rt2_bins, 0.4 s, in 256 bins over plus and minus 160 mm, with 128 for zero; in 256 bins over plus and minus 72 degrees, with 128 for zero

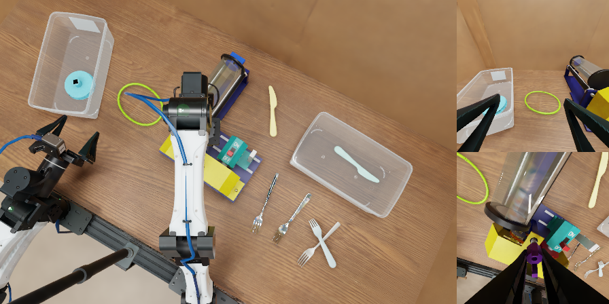R 380 -39 187, 2 0 -100, 45 -89 0, 22. L 245 254 186, 99 5 -9, 4 -100 -5, 93. Camera 271 -180 959, 14 8 -99, 49 -87 0

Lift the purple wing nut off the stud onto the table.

0 116 117 141 131 122 128 208 128 128 128 128 128 128 0
